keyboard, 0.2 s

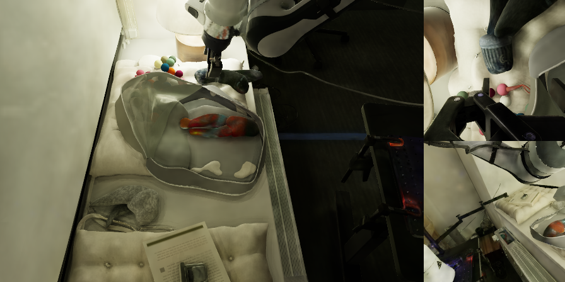R -9 578 732, -17 94 31, 9 32 -94, 72. Camera 744, 0 78 62, 100 0 0

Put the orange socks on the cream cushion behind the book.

> d11 r5 s25 e1 j1
